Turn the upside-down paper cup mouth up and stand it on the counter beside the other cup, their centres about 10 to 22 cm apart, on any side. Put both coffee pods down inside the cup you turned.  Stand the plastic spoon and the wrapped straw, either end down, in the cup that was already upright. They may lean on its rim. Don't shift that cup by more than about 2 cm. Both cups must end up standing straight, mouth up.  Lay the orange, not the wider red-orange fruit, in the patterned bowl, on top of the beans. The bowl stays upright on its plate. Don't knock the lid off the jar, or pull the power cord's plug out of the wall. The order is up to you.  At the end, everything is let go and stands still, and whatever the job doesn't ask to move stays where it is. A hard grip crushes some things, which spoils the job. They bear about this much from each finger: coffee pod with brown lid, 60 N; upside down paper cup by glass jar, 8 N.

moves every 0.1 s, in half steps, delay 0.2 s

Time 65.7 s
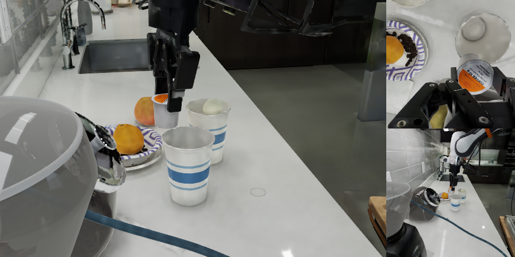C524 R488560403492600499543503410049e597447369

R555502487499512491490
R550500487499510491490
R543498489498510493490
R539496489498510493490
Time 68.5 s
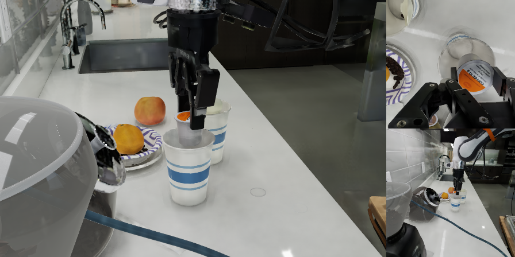C524 R496570401498600497539498408049e597447369

R494536509
R494532509
R495522507
R495516507
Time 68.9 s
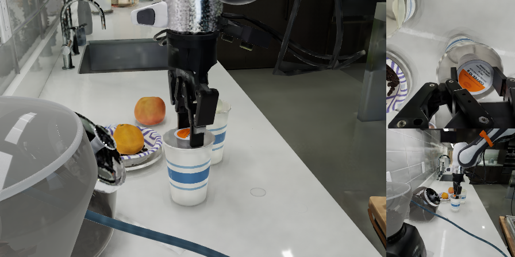C524 R496575401498600497539498408049e595448371

R497508507
R497506507
R497506507506500502514
R497506507506500502506
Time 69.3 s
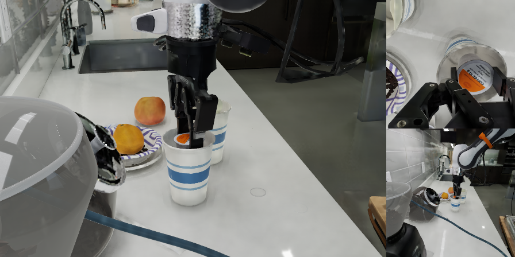C524 R495576401498600497539498408049e594449372

R498506506504500501506
R499506504
R501496503
R502486501
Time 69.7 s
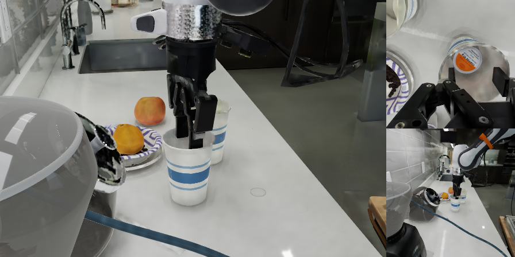C524 R495576402497600499539500408054e594449372

R500460500
R500434500
R502404501
R506384496
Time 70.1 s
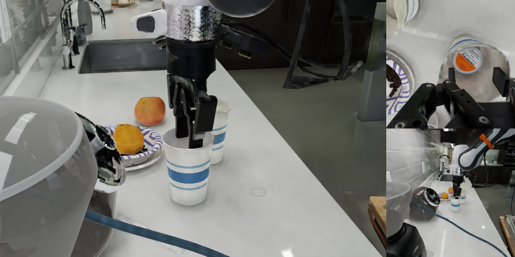C524 R494575402496600500539501408054e595448371

R509406493
R510434491
R513464490494496498500
R511482487493496497500
